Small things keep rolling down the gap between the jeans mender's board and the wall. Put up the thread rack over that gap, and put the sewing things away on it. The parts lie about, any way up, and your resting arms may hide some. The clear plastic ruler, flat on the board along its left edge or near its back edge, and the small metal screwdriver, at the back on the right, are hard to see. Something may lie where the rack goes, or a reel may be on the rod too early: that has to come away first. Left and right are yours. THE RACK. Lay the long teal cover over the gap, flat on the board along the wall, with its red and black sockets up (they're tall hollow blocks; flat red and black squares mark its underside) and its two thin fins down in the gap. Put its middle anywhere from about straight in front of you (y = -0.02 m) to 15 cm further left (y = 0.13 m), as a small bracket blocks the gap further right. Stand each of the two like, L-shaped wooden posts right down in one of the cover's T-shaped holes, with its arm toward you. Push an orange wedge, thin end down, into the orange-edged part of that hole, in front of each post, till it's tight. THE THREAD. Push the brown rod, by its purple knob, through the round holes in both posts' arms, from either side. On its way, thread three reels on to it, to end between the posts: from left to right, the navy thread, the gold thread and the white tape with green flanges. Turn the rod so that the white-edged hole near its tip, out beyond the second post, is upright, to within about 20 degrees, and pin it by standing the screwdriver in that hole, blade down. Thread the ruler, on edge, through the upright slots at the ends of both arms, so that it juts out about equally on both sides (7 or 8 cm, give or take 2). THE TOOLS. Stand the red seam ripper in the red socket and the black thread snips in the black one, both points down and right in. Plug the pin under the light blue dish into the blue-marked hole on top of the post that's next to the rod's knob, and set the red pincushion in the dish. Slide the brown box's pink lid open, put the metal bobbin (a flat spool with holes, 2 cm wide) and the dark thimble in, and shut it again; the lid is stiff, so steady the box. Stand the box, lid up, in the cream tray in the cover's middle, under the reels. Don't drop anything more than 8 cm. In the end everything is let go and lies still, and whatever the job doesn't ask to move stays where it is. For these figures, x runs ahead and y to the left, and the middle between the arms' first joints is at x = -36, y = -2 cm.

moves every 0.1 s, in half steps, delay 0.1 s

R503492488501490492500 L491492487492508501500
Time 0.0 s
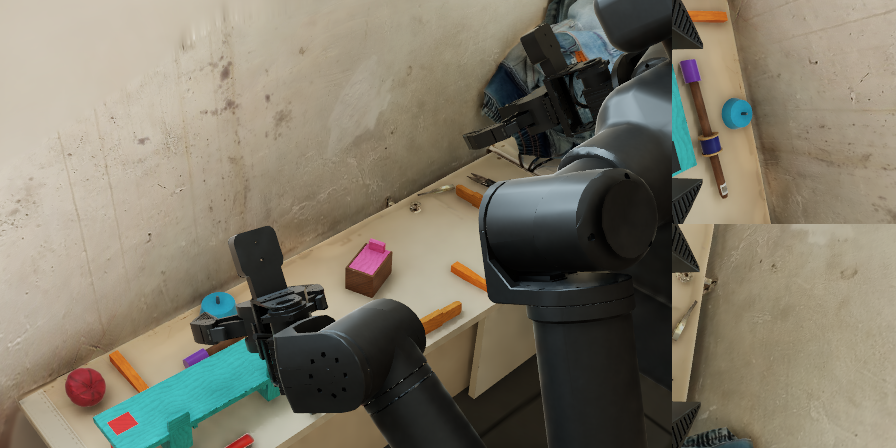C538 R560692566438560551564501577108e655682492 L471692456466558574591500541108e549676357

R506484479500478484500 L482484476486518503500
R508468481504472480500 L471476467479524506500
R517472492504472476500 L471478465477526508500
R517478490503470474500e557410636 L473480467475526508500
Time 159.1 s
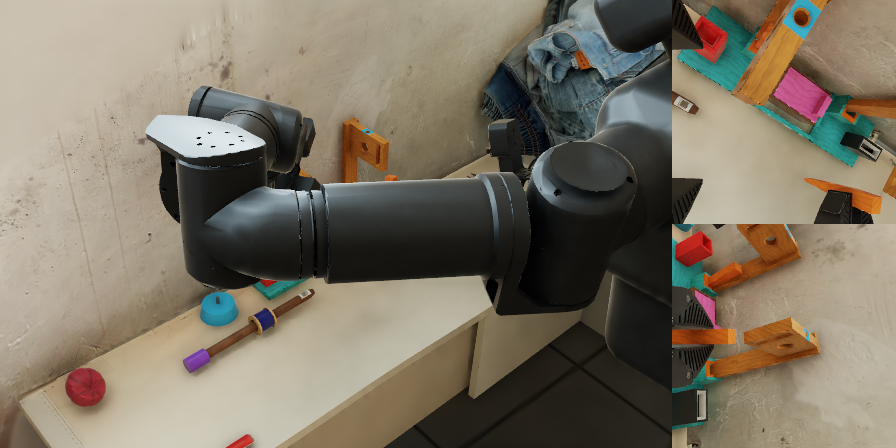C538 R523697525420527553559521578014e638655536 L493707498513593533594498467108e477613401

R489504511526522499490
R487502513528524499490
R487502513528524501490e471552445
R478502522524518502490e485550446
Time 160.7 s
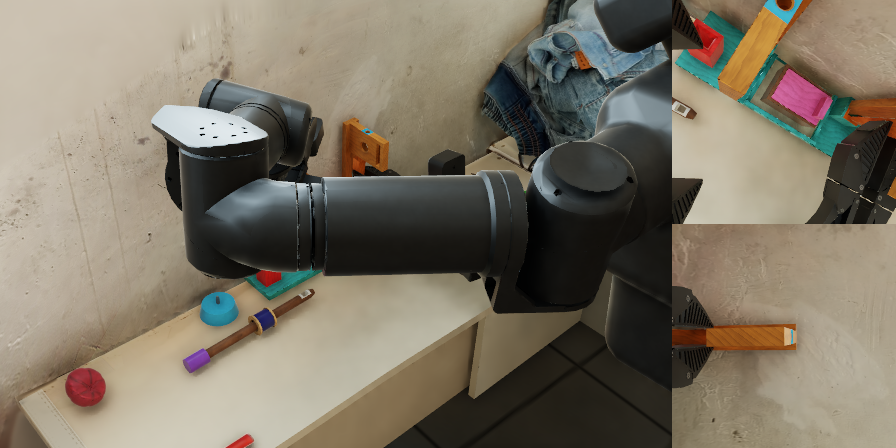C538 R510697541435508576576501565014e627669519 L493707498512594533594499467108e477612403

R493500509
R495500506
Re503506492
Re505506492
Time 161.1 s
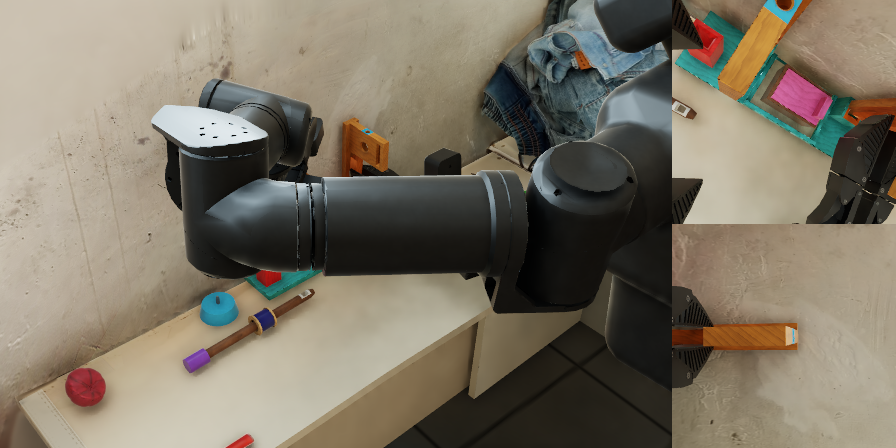C538 R509697542435507576576501565014e626670519 L493707498512594533594499467108e477612403

hold
hold
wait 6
R500504500498502498490
R500508502
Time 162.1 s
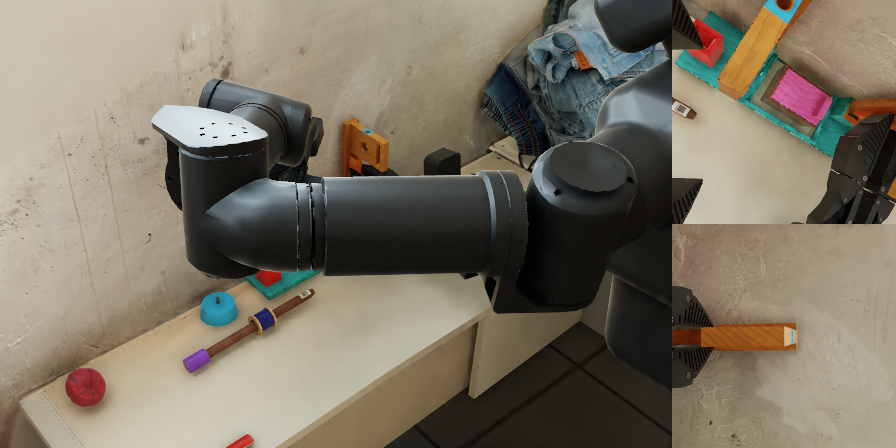C538 R509698542436508576576500565014e627670518 L493707498512594533594499467108e477612403

R500510502
R502514502
R500516502
R500514502
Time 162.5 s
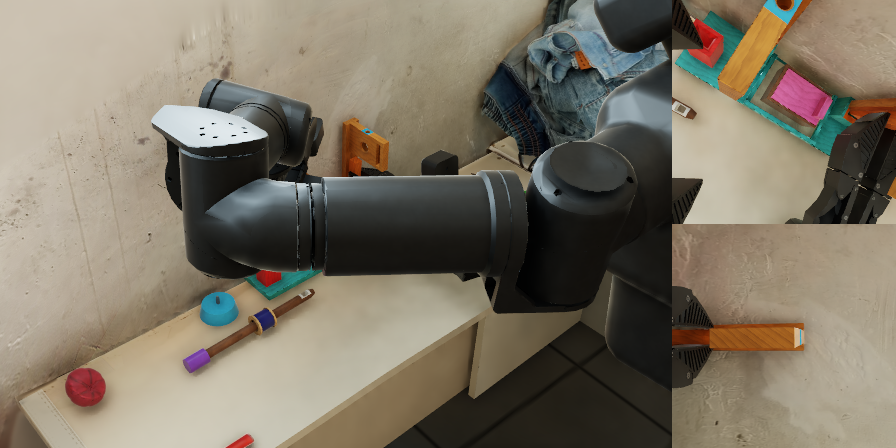C538 R509700542436509576577500564014e626671517 L493707498512594533594499467108e477612403

R500516502e506512484
R500518500e506512482
R502516500
R502510498
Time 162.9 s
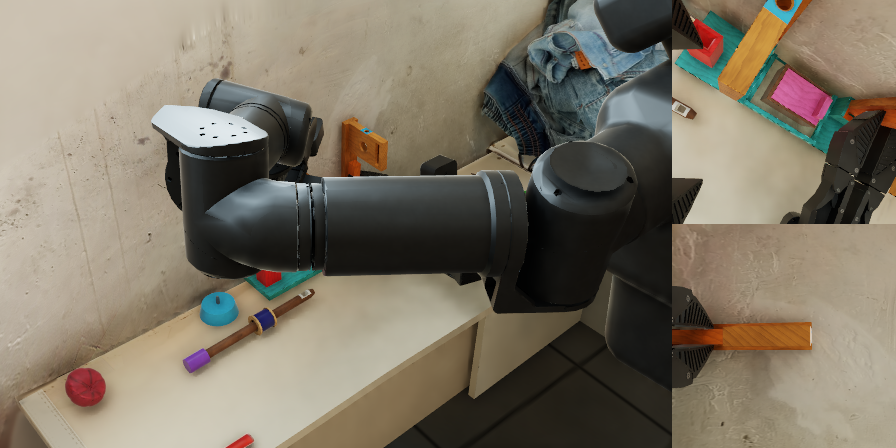C538 R509702542436509576577500564014e626672515 L493707498512594533594499467108e477612403

hold
hold
R500512502
R500520502
R500516502
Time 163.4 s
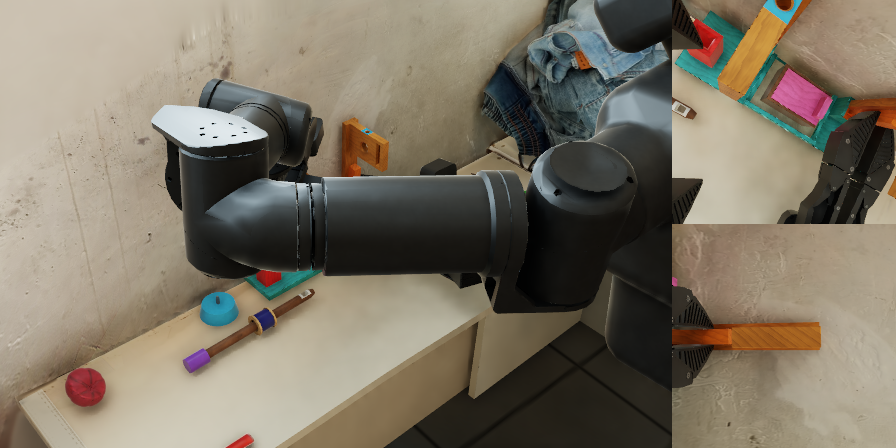C538 R509704543436509576577500564014e626673514 L493707498512594533594499467108e477612403

R500512502
R500514502
R500514500
R500512500
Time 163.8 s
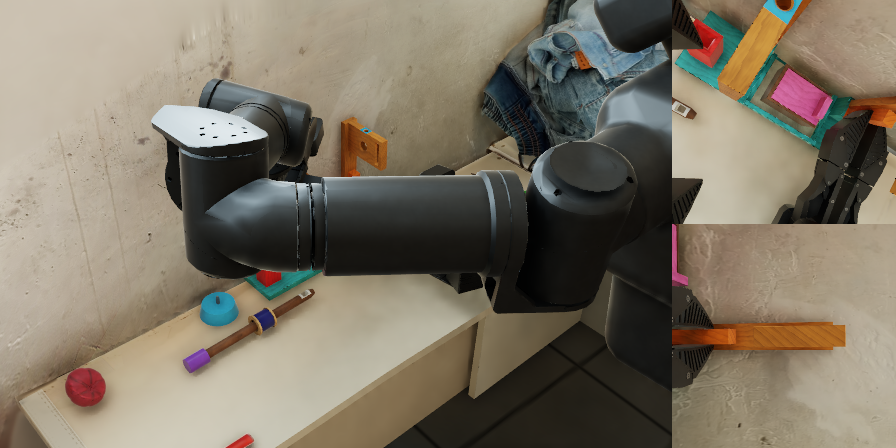C538 R509706543436509576577500564014e626673513 L493707498512594533594499467108e477612403

R500512500
R500512500
R500514500
R502512500
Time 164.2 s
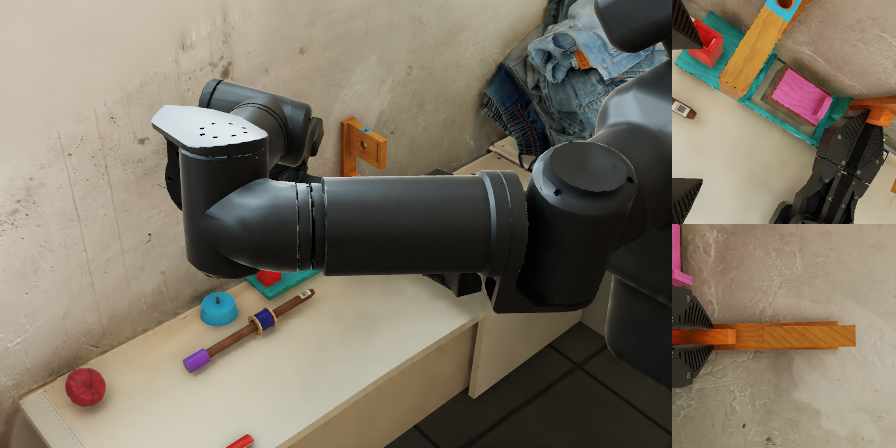C538 R508707543436508577577501564014e625674512 L493707498512594533594499467108e477612403

R502512500
R502512500
R502512500
R504512500
R504512498
R504512498
R502512498
R502512498
R504512500
R504512500
R504512498
R502512498
R502506498
R500500500500500500490
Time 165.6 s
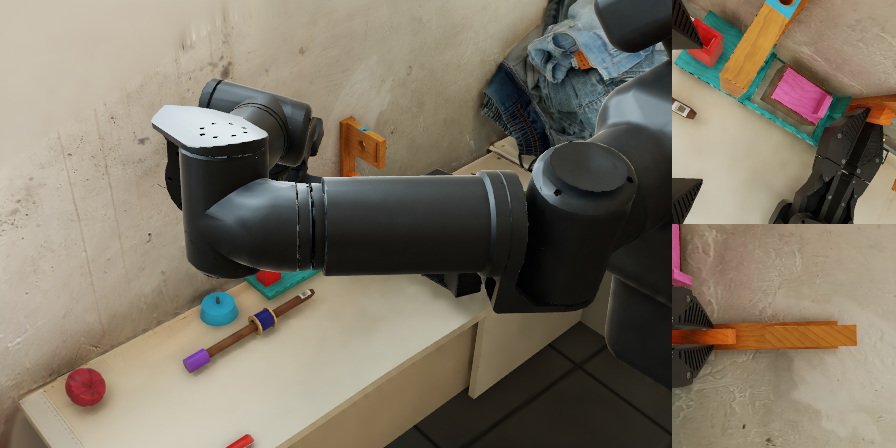C538 R508707543436508577577501564014e625674512 L493707498512594533594499467108e477612403

R500500500500500500514
R500502500500500500512
R500502500500500500510
hold
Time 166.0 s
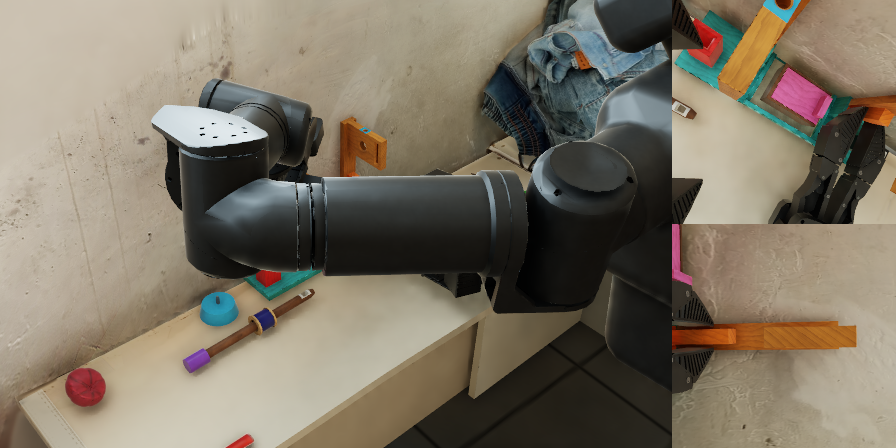C538 R508707543436508577577501564024e625674512 L493707498512594533594499467108e477612403

hold
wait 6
R512498485 L494500483498504502500
R525496470 L489500467496506504500
R534496457 L484500444491508505486
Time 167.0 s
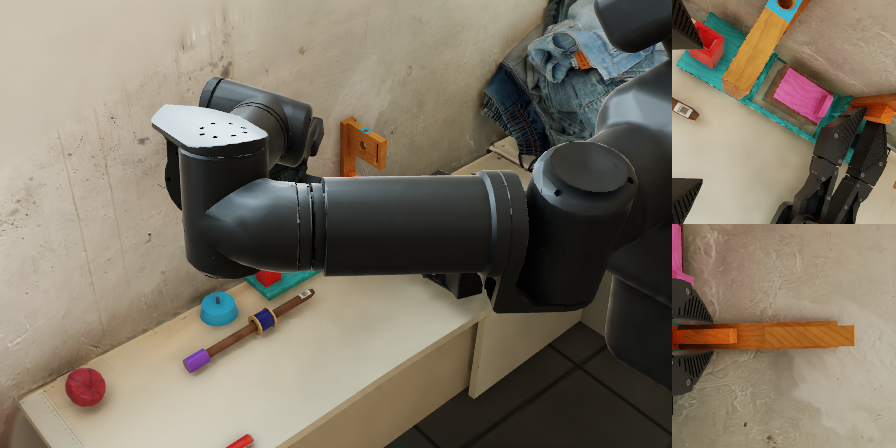C538 R510707541436507577577501564024e626674512 L492707497512594532594500465108e477612402

R537496455 L481500432491510505486
R530498461 L482498440493508505488
R530496465e534514483 L482500438489510505483
R532496463e538516480 L483498434487514507488
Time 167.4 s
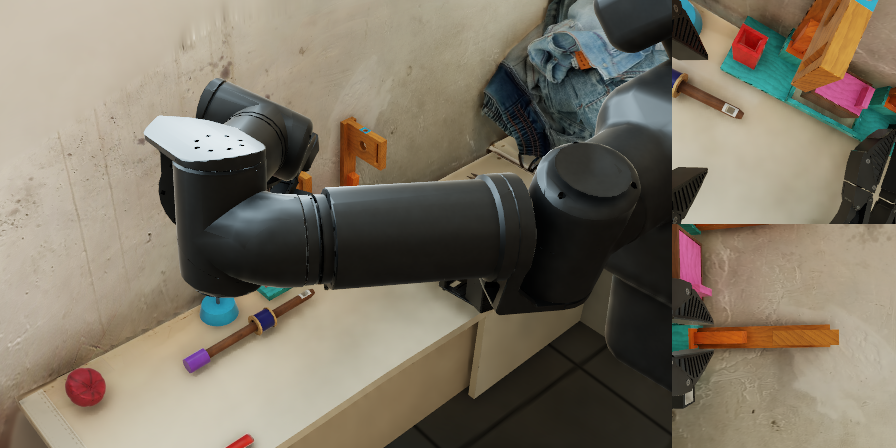C538 R516706533436507577577501564024e631675511 L488706485509596526591502459093e477610394

R536498463 L477498429487514509492
R543496476496500498500 L479498428487514509486
R547496489494498495500 L481498428487514507488
R551496495495498493500e562500500 L481500428487516507491
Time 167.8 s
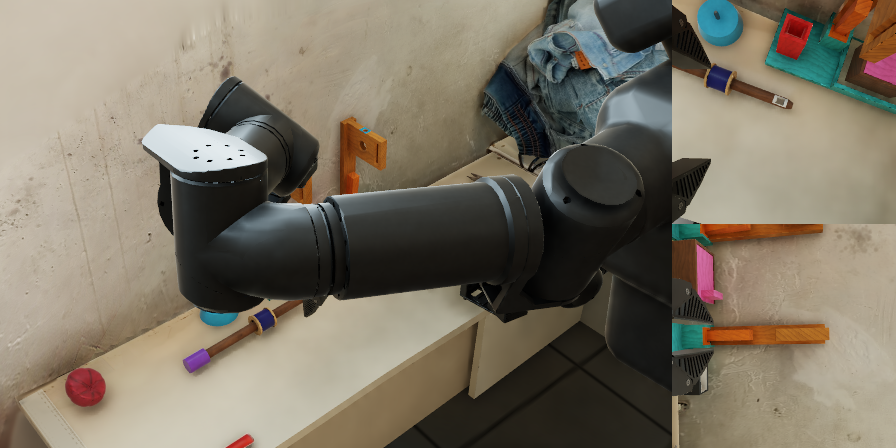C538 R523705527436509576577501564024e638677510 L483706471505599516586504449079e478608387

R553496513489498489507e574492507 L481500428487516509485
R561498534483500484507 L483500428485516509488
R559492548483498484505 L483498428485516509491
R552488545483496484506 L481498428487514507495
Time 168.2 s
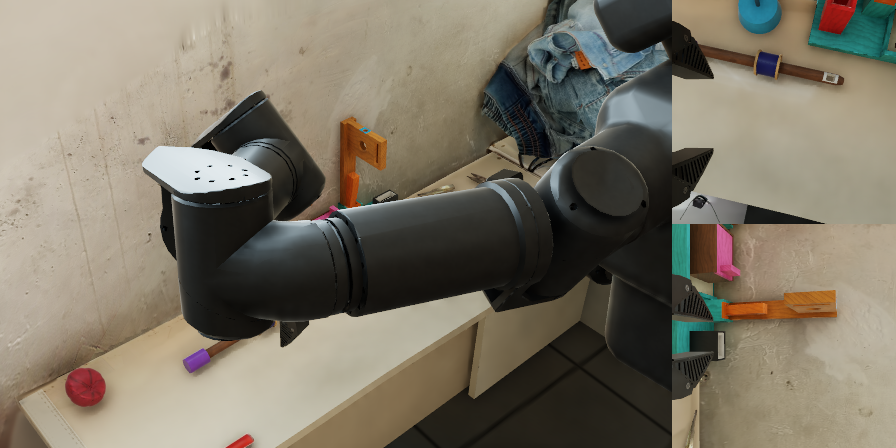C538 R536706531436525573575500566030e653673515 L477705454498600504578504438062e480609377

R548488543483496484505 L483500428487514507500
R544484541485496484500e555458530 L483500428487516507500
R544486541485496484505e554456527 L487500428487516505500
R546488539483498484500 L487502430489512505500
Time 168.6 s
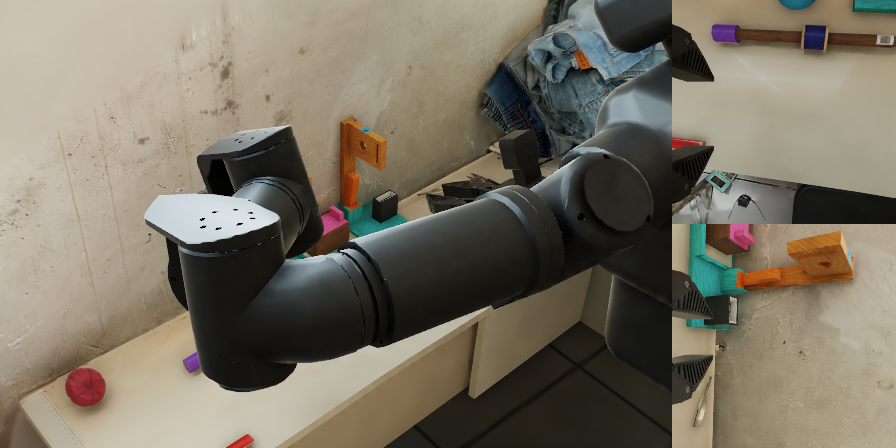C538 R545706539438542566573499568035e664663523 L472704440492600495570502429060e485614366

R546490539483498484500 L485502430489512505500
R546484543482496482505 L486514434492510503500
R552484547480496478500 L484526438494508503500
R536480542489498487500 L489524453494504501500
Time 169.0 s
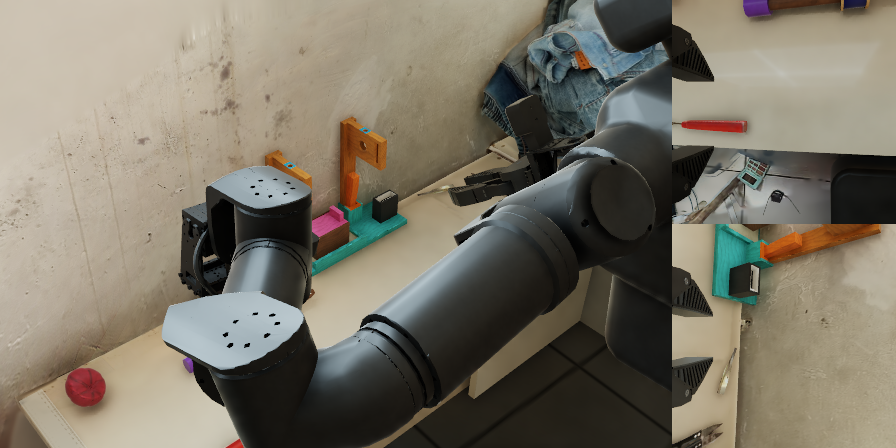C538 R555707544444559558571500570039e671653529 L468705428487599491564501424060e492624355

R536480542489496487500 L496526476
R550492539482494480500 L497530490
R540480546489498487500 L501528490
R540482544489498487500 L503514492
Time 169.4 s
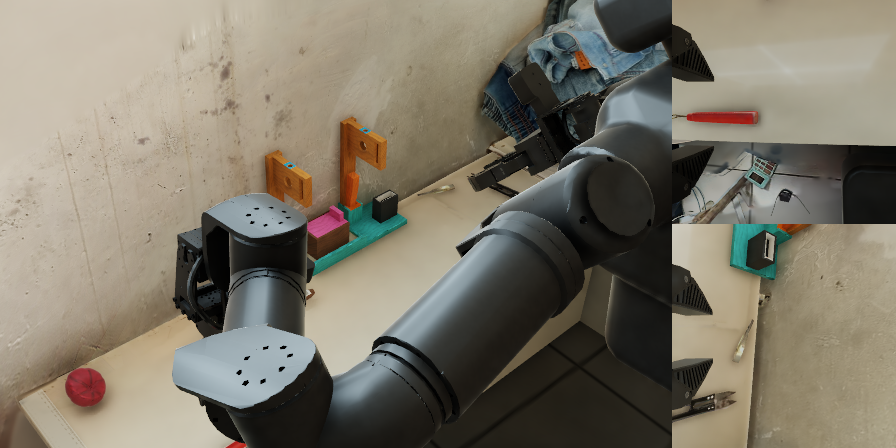C538 R564705553451573548569500572041e678638535 L466711423486598489564501423060e495627352

R552490543484496482500 L502504496
R551484555488498483500 L502504496
R541492550493498487500 L502504496
R532502539495498491500 L502502498
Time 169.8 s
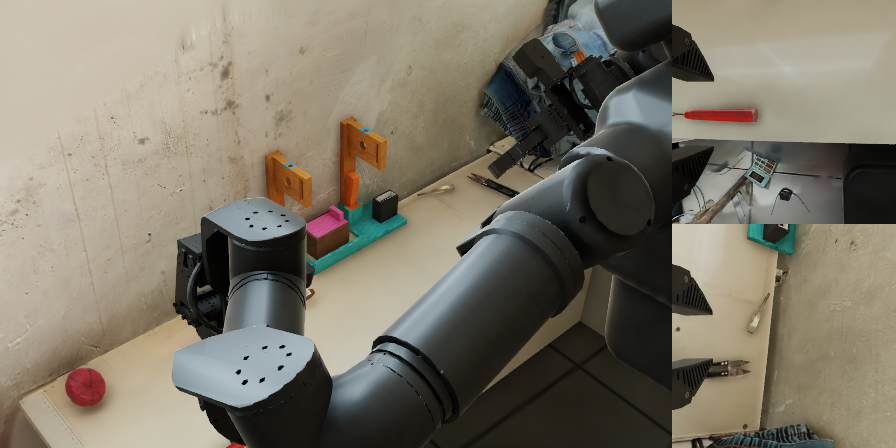C538 R574705559458583537566500575041e681629536 L466711423486598489564500423060e495627352

R531508533495500491500
R523504526495500493500
R518502522496500496500
R511498515
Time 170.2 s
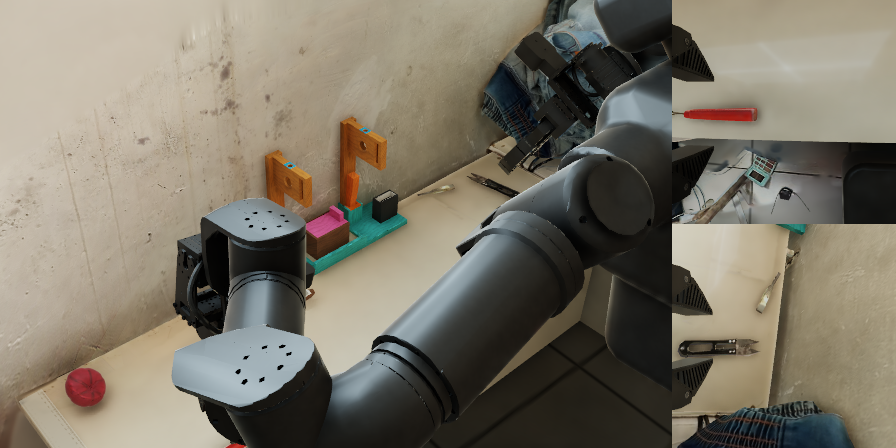C538 R579707564462586533566500575041e682626537 L466711423487598489564500423060e495627352

R505504509
R501510506
R501512506
R502514502
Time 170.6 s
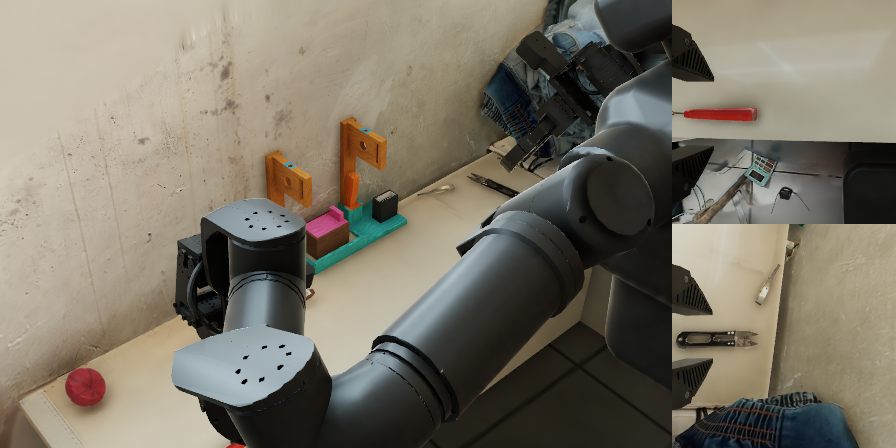C538 R579708565462586533566500575041e683626536 L466711423487598489564500423060e495627352

R502514502
R502514502
R500508500
hold
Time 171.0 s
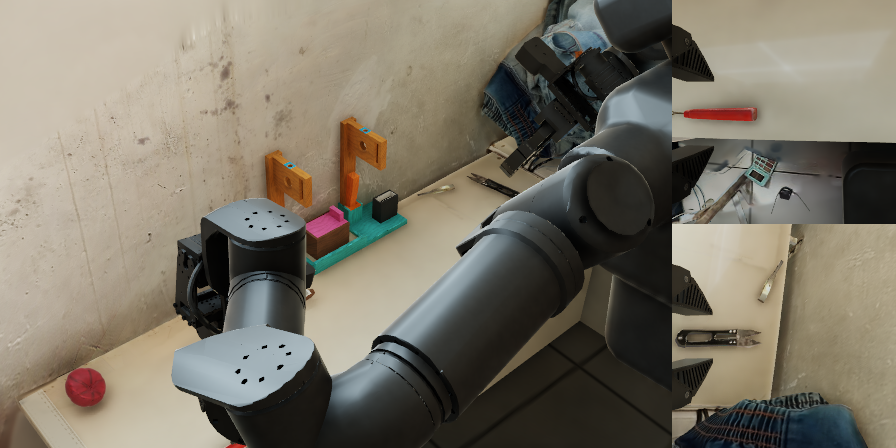C538 R580710566462586533566500575041e682627536 L466711423487598489564500423060e495627352

hold
hold
hold
R500516502 L500516498500500500489
R500530504 L500532498500500500489
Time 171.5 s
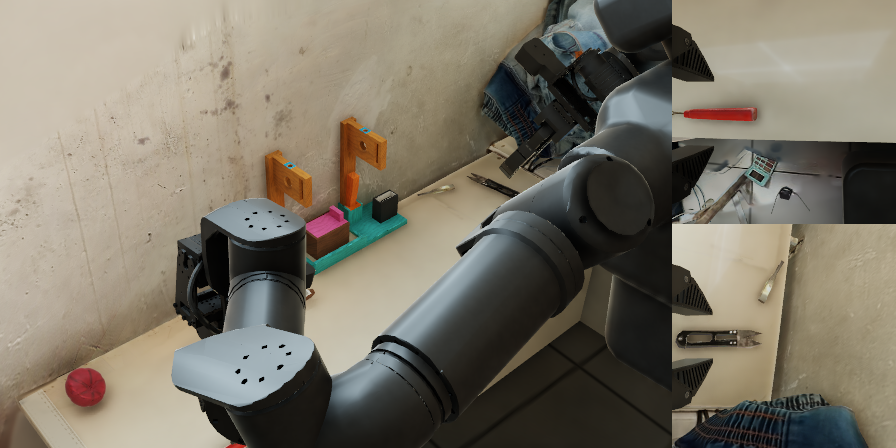C538 R579711566462586534566500575041e682627536 L466712423486598489563500423058e494627353

R500540500 L500538496500500498482
R500534500498498500500 L500532496500498498488
R500528500 L498526496500498500492
R502518502 L498516498
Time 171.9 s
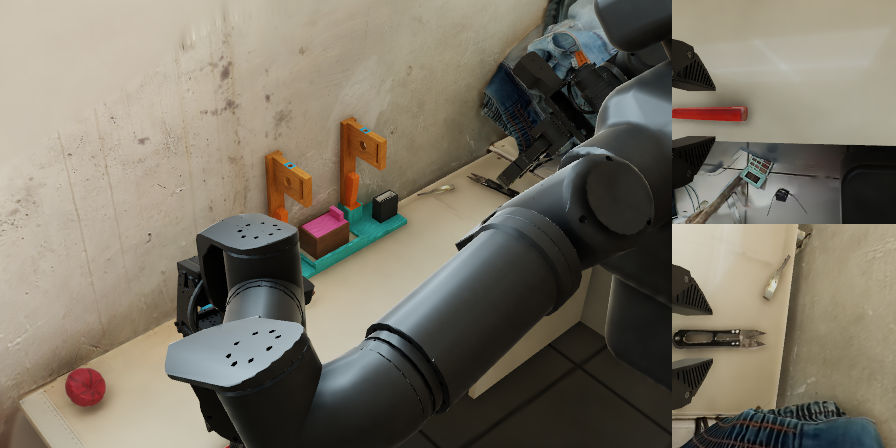C538 R579718567462586533565500576041e681630536 L466719423487599490564500423041e493626354

R500516500 L500512498
R500514500 L498512500
R500516500 L498514498
R500516500 L498514498
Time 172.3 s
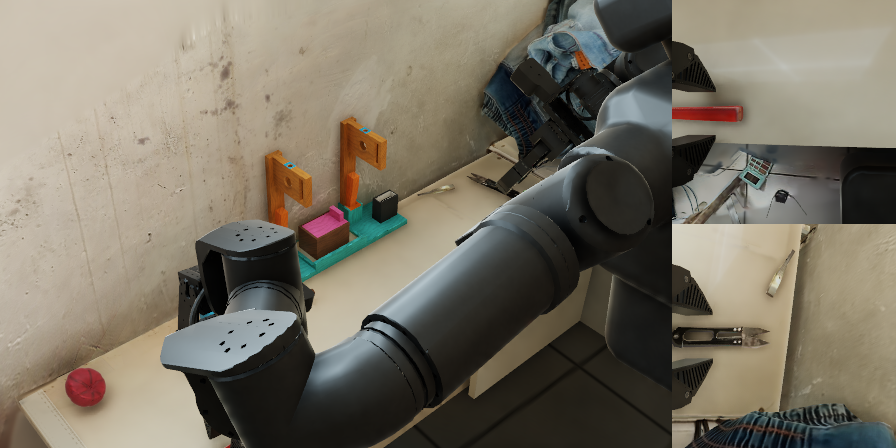C538 R579721567462586533565500576041e680631536 L466721423487599490564500423041e492624355

R500510500 L500510498
R500508500 L498508498
R498510500 L498510500
R500508498500500500460 L498506500500500500460
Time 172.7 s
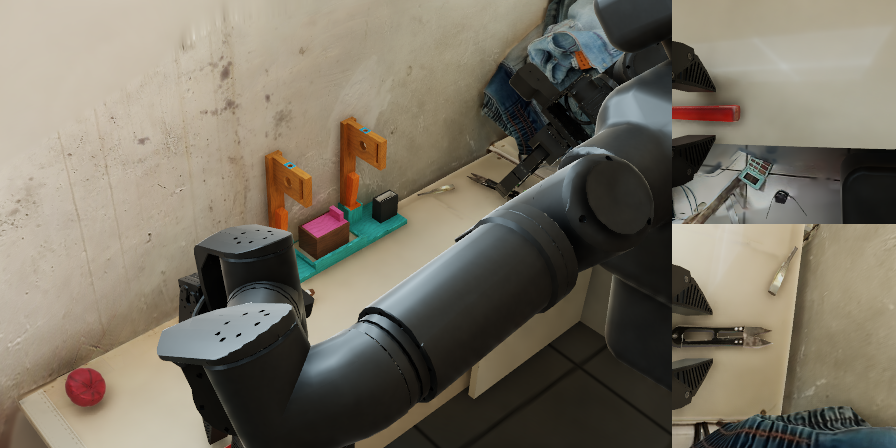C538 R579722567462586533565500576041e680632536 L466723423487599490564500423041e491624356

R500502498500500500460 L498502498500500500460
R500500500500500500469 L500500500500500500469
R502502498500498498482 L500500500500500500487
R502502498500498498482 L500500500500500500487
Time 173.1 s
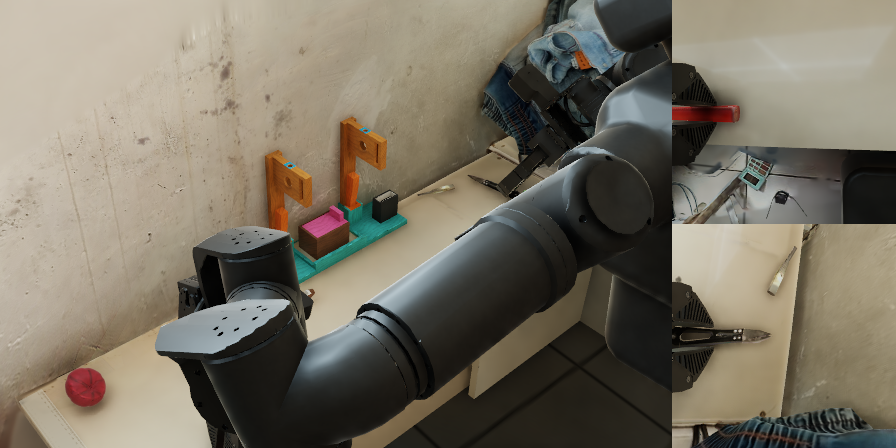C538 R579723567462586533565500576020e680633536 L466724422487599489564500423014e491623357

R502502498500500500482 L500500500500500500487
hold
hold
hold
